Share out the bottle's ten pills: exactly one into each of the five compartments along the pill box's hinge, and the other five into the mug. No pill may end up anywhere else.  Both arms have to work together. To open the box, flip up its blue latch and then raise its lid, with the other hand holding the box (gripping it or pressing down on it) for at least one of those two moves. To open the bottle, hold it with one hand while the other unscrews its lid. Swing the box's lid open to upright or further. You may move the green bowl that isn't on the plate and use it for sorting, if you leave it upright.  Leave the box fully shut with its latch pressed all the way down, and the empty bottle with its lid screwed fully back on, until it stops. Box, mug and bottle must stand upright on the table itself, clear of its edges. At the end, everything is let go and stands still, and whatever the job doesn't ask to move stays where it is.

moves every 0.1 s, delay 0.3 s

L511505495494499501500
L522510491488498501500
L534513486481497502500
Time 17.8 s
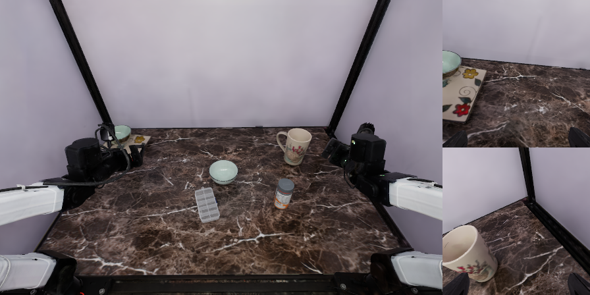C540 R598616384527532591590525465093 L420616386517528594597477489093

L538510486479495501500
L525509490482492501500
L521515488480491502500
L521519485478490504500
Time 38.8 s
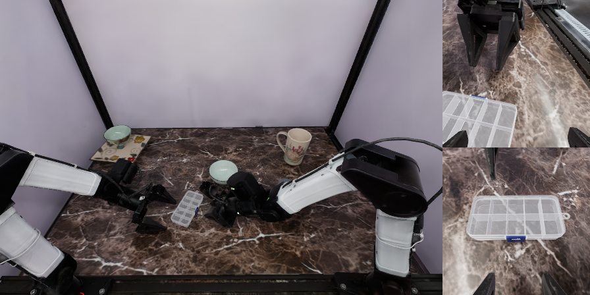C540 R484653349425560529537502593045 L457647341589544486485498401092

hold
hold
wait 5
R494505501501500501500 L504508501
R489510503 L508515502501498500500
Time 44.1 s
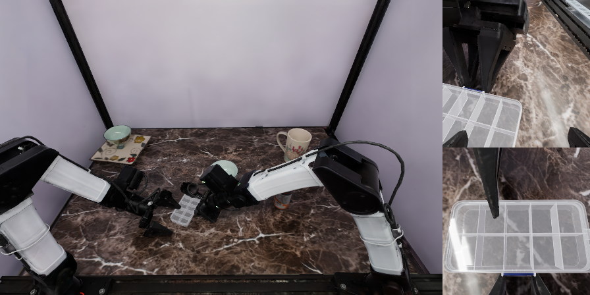C540 R474660352441578521536502593024 L459655342588546489489496401092

R521508491490500476500 L489524487489495512500
R522508490490500476500 L489524487489495512500
R522507490490500476500 L489525487489496512500
R524506489490500475500 L489525487490496512500
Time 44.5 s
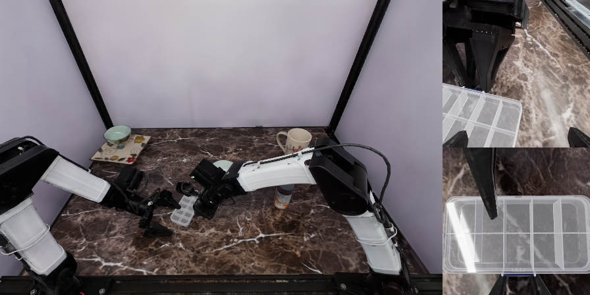C540 R474660352455588516537502593024 L459655342588546489489496401092

R525505489490500475500 L489524487490496512500
R520503491491500477500 L489525487490496512500
R515501493492500480500 L489525487490496512500
R509501496495500487500 L489525487490496512500
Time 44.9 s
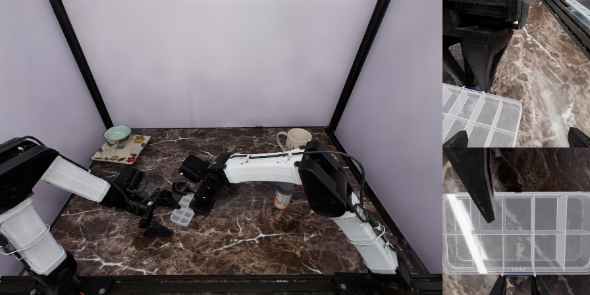C540 R474659352470595510537502593024 L459655342588546489489496401092

R503500499498500494500 L489524487490496512500
R503500499499500498519 L489524487490496512500
R503500499499500499519 L489524487490496511500
R503500499499500499514 L489524487490496511500
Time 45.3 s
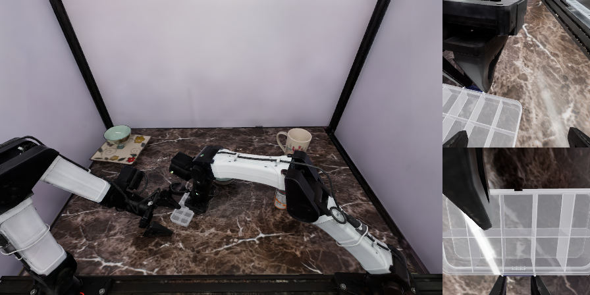C540 R475659352483598505537501593024 L459655342588546489489496401092

R504501498 L489524487490496512500
R504501498 L489524487490496512500
R504501498 L489524487490496511500
R500479501502500504500 L489524487490496511500
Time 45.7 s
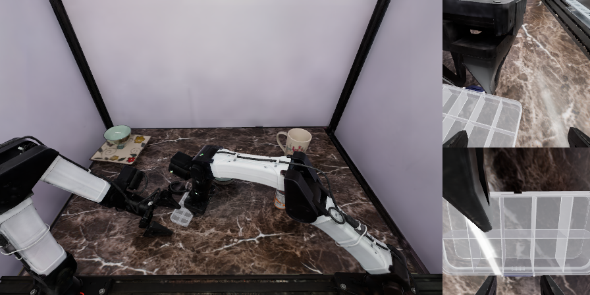C540 R474659352483598505537501593042 L459655342588546489489496401092

R496458503505500510500 L489524487490496511500
R495452504507500515500 L489524487490496512500
R494447505509500520500 L489524487490496511500
R493454505510500523500 L489524487490496511500
R491466506510500524500 L489524487490496511500
R490478507510500525500 L489524487490496511500
R489483507511499527500 L489524487490496511500
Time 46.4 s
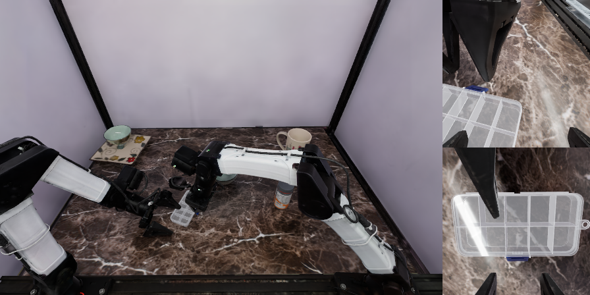C540 R475651352474596510537501593042 L459655342588546489489496401092

R490482507512499530500 L489524487490496511500
R489478507513499532500 L489524487490496511500
R489473508513499534500 L489524487490496511500
R488471508514499535500 L489524487490496512500
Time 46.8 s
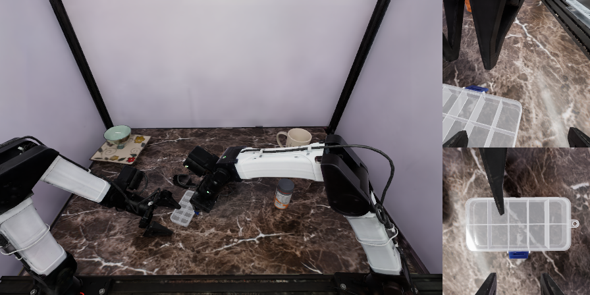C540 R476650351459590516537500593042 L459655342588546489489496401092

R490470509514499535500 L489524487490496511500
R492470509514499535500 L489524487490496511500
R495482509513500532500 L489524487490496511500
R498491507511500529500 L489524487490496511500
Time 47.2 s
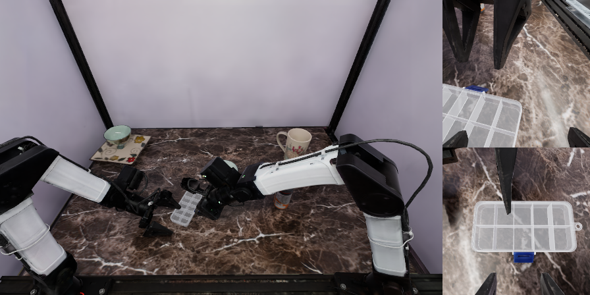C540 R477651349439576522535501594042 L459655342588546489489496401092

R498491507509500523500 L489524487490496511500
R497496507506500517500 L489524487490496511500
R497503507504500512500 L489524487490496511500
R501511505502500508500 L489524487490496511500
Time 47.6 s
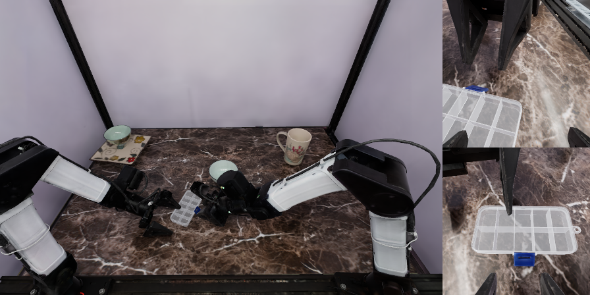C540 R478653349424559528535500594042 L459655342588546489489496401092

R504514503500501505500 L489524487490496512500
R505513503499501503500 L489524487490496512500
R504510503 L489524487490496511500
R504510503499501501500 L489524487490496511500
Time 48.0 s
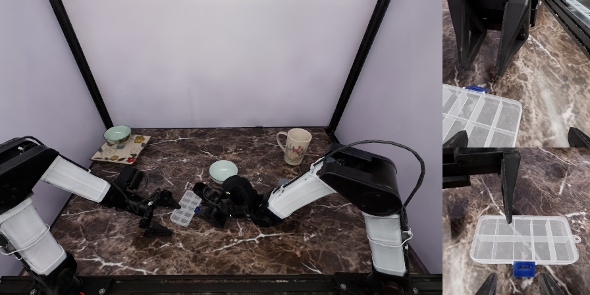C540 R476654349419550530534500594042 L459655342588546489489496401092

R505512503 L489524487490496511500
R505513502498500499500 L489524487490496511500
R504512503 L489524487490496511500
R504510503 L489524487490496511500
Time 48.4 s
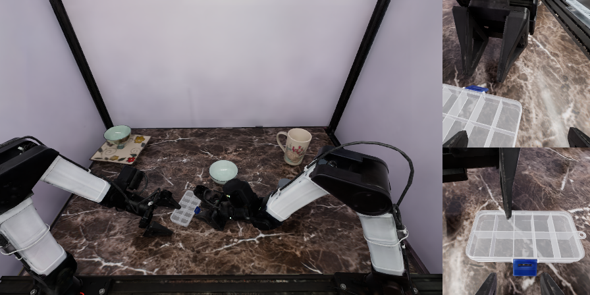C540 R476657350418550530534500594042 L459655342588546489489496401092

R503506504 L489524487490496511500
R503502504 L489524487490496511500
R502500505 L489524487490496511500
R502499505 L489524487490496511500
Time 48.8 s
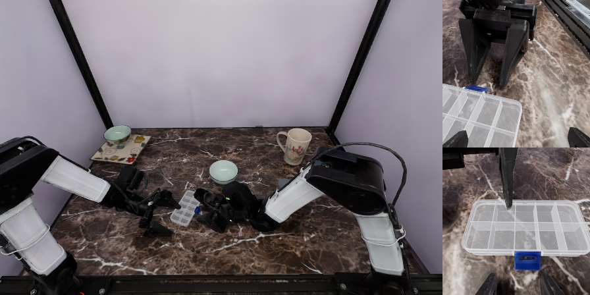C540 R477660349419552529534501594042 L459655342588546489489496401092

R502499505 L489524487490496511500
R502500504 L489524487490496511500
R502501502 L489524487490496512500
R502502499 L489524487490496511500
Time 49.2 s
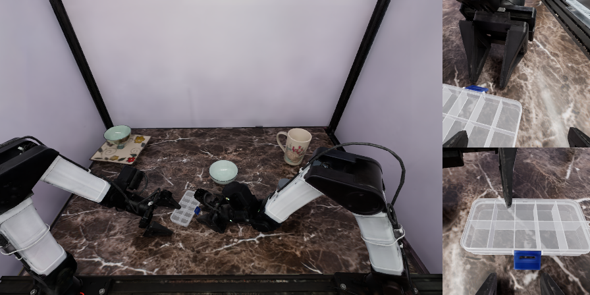C540 R477660349419551529534501594042 L459655342588546489489496401092

R502503498 L489524487490496511500
R503503498 L489524487490496511500
R502503499 L489524487490496511500
R502502499 L489524487490496511500
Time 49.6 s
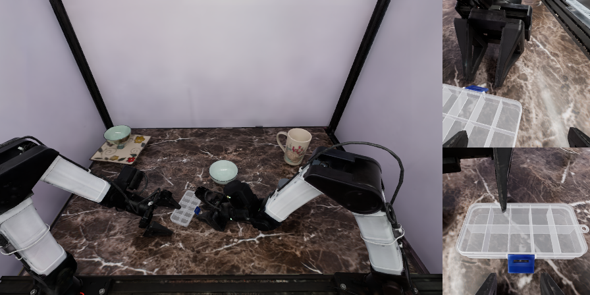C540 R477660351418550529534502594042 L459655342588546489489496401092

L489524487490496511500
L489524487490496511500
L489524487490496511500
L489524487490496511500
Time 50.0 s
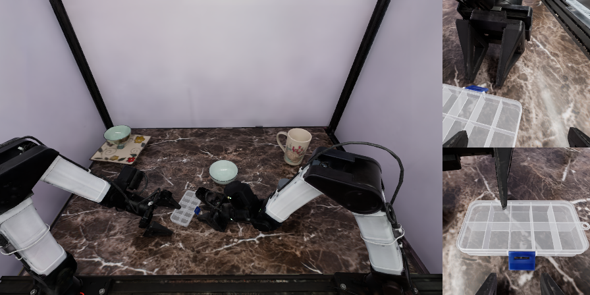C540 R477660350418550529534502594042 L459655342588546489489496401092

L489524487490496511500
R498505502500501498500 L489524487490496511500
R496509504499501497500 L489524487490496511500
R496509504499501497500 L489524487490496511500
R494506505499501497500 L489524487490496511500
R495507504499501497500 L489524487490496511500
R495507504499501497500 L489524487490496511500
R494507504499501497500 L489524487490496512500
R494505504499501497500 L489524487490496511500
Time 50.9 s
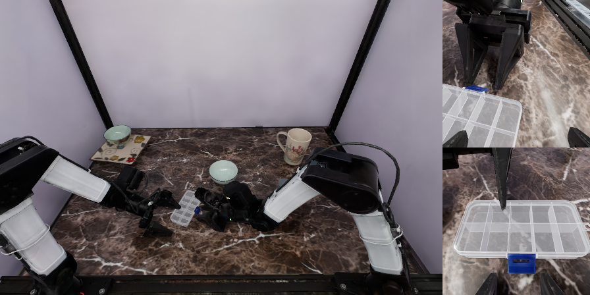C540 R476661351418550529534502594042 L459655342588546489489496401092

R493502504 L489524487490496511500
R495500503500501498500 L489524487490496511500
R496498503 L489524487490496511500
R496498502500501499476 L489524487490496511500
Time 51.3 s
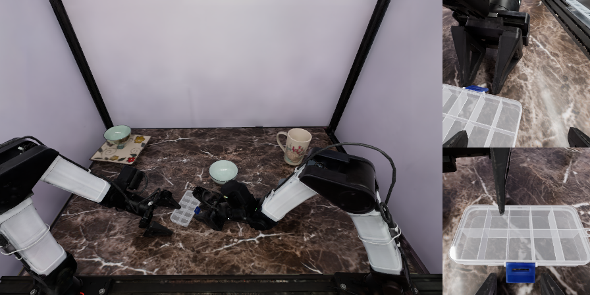C540 R474661352418550529534502594042 L459655342588546489489496401092

R496498502500501499476 L489524487490496511500
R496498502500501499484 L489524487490496511500
R496498501500501499494 L489524487490496512500
R496498501500501499494 L489524487490496511500
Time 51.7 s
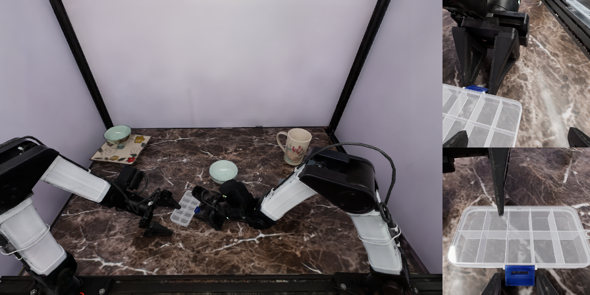C540 R474661352419551529535502594030 L459655342588546489489496401092

R496498501500501499495 L489524487490496511500
R497498502500501499505 L489524487490496511500
R497498502 L489524487490496511500
R498498502 L489524487490496511500
R498498502 L489524487490496511500
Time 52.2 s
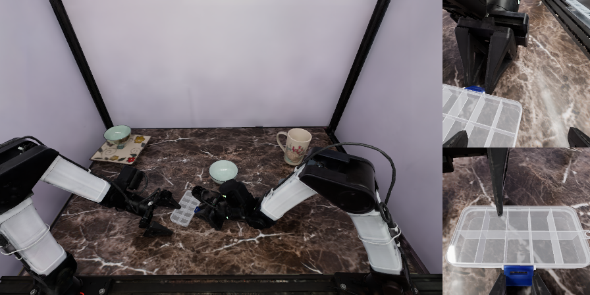C540 R474661352419551529535502594025 L459655342588546489489496401092

R498498503 L489524487490496511500
R498498502 L489524487490496511500
R498498502 L489524487490496511500
R498498502 L489524487490496511500
R502503500498501495500 L489524487490496511500
R505507498496500491500 L489524487490496511500
R509511495495500487500 L489524486490496511500
R514516493493500484500 L489524486489496511500
R514515492492500481500 L489524486489496511500
R516514493491501478500 L489524486489496511500
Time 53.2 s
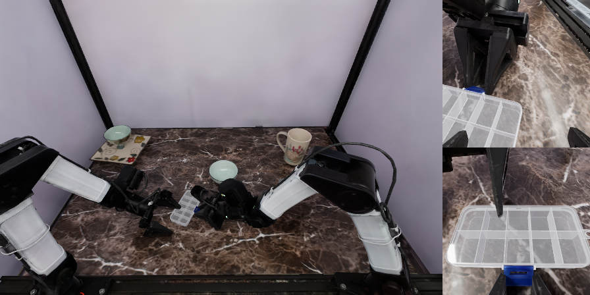C540 R474661352420553529535502594025 L459655342588546489489496401092

R517513492490501476500 L489524486489496511500
R517513492490501476500 L489524486489496511500
R518512492490501476500 L489524486489496511500
R518511492491501477500 L489524486490496511500
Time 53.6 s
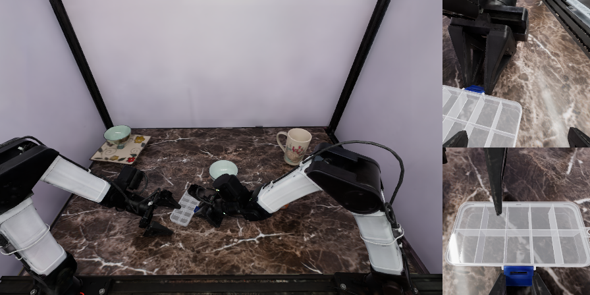C540 R474661352426563526535502594025 L459655342588546489489496401092

R518510492491501477500 L488524486489496511500
R518510492491501477500 L488524487489495511500
R518509492491501477500 L488524487489495511500
R518508492491501477500 L488524487489495511500
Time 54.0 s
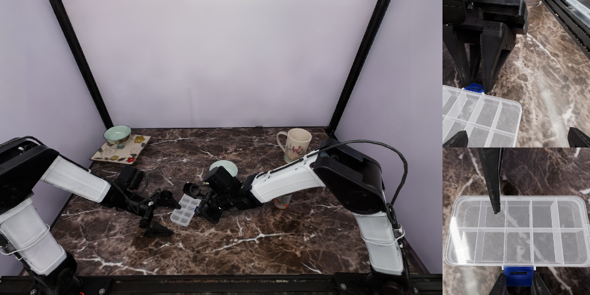C540 R475660352438576521535502594025 L460655342588546489489496401092

R519507492491501477500 L487524487490495511500
R519506492491501476500 L487524487490496511500
R520505491491501476500 L487524487490496511500
R520505491491501476500 L488524487489496511500
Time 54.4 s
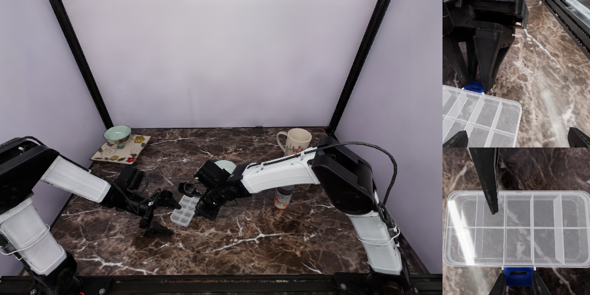C540 R475660352451586516535502594025 L460655342588546489489496401092

R521504491491501476500 L488524487489496511500
R522503490490501476500 L487524487489496511500
R518501492491501478500 L492514492493497507500
R513500495492501481500 L496504497497499503500
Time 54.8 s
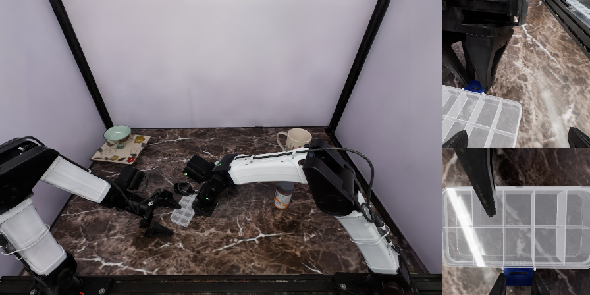C540 R475659352466594510536502593025 L460655342588546489489496401092

R507499497495501488500 L491496491498499502500
R501499499498501495500 L486489484500500501500
L482486477503498504495
L482484475508497505495
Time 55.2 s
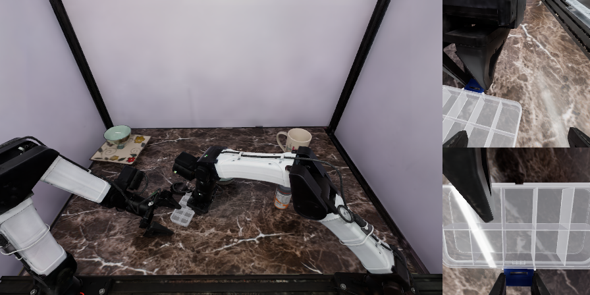C540 R476659352482598505536502593025 L460655342588546489489496401092

L490484483516496508487
L496487493520494511490
L503491499522493513484
R502500499 L504494503522491515490
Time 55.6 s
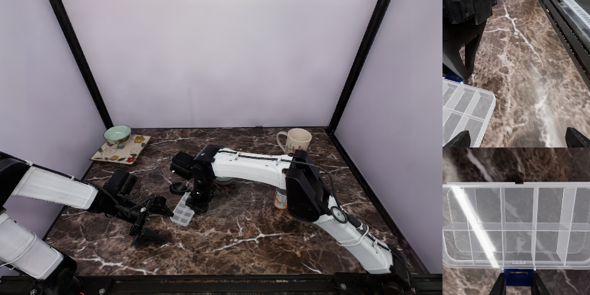C540 R475659352483599504537503593025 L455653334585552490492494400086

R502499499 L504496508522488515484
R502498500 L504495511523487515490
R500485501502499502500 L503495513523486515484
R498472502503499505500 L503494515524485514490
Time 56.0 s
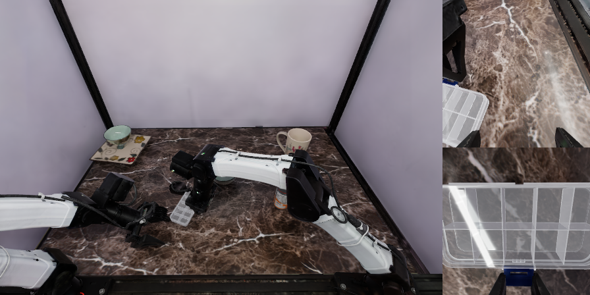C540 R475658352483599504537503593025 L455650329577564502493512401067

R497469502504499506500 L504492517525485514484
R496465503504500507500 L506487519526485512490
R494461503505500509500 L508482521527485511484
R492460504505500509500 L512477523528484509490
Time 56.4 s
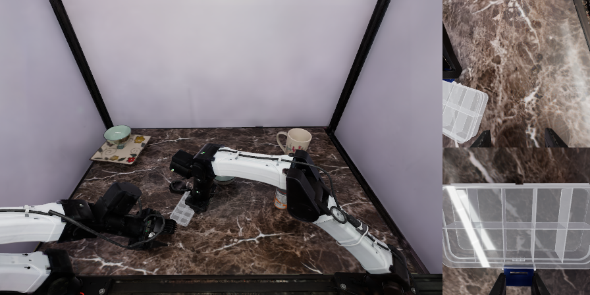C540 R475658352483599504537503593025 L456652327563575519495528404048

R490462504505500510500 L513476523528484509484
R489464505505499511500 L513476521528484509490
R487464505505499512500 L512476520528485508484
R485462506506499513500 L513475519528485507490
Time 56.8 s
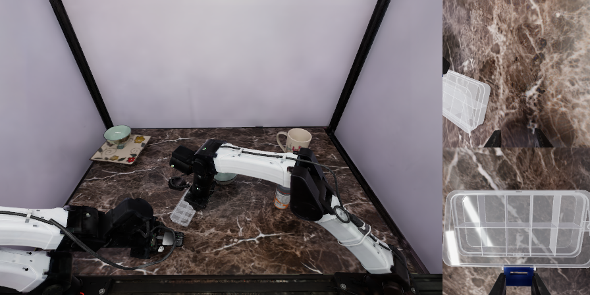C540 R475653352480598505537502593025 L456654326547580538493546412030

R486464506506500513500 L513477518527485507488
R487467505506500512500 L514477518527486507494
R489476504504499510500 L515482519522488503491
R490480503504499509500 L513485520517491498500
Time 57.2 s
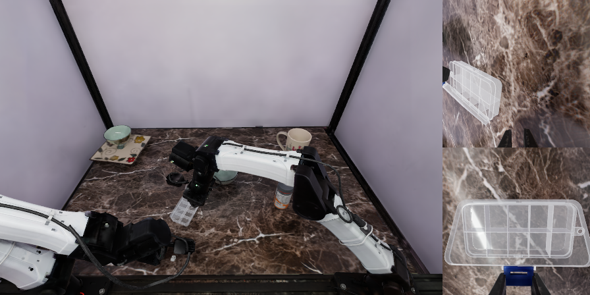C540 R472649353475597508537502593025 L458653328529576558489563423011

R491484503503499508500 L512488519512493495500
R493485502503499507500 L514487516509496493500
R493485502503499506500 L517488515507497491500
R493486502503499506500 L520488515506497490500
